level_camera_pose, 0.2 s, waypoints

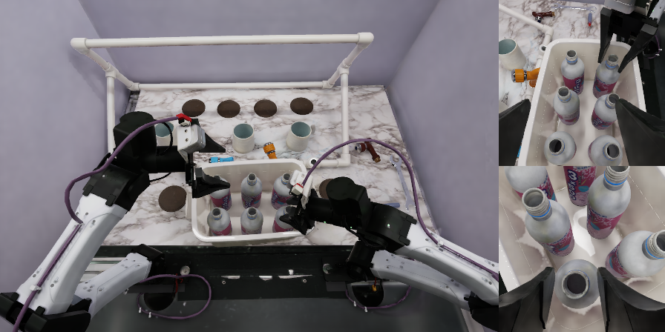R 100 663 241, -81 47 36, 41 0 91, 45. L -60 526 298, 97 19 15, 16 0 -99, 92. Camera 855, 0 87 49, 100 0 0
R525666310419547536541500591045 L485632325597519515516500401092

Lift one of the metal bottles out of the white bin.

R525668310419547535540501592044 L485631325597519516516500401092
